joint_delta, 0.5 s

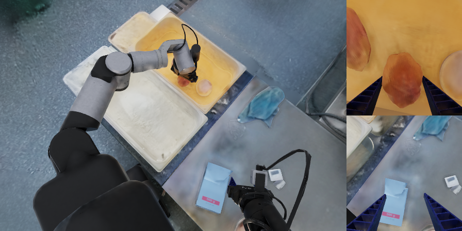R joints -59 -78 35 -124 -88 70 -80, 394 -150 244, 35 42 -84, 77 -64 0, 75. L joints -72 59 -72 -55 82 64 46, 519 383 60, 22 12 -97, 46 -89 -1, 77. Camera 202 19 958, 16 24 -96, 83 -55 0

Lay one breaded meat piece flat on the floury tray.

R500500500500500500500501 L491591507428482495460506
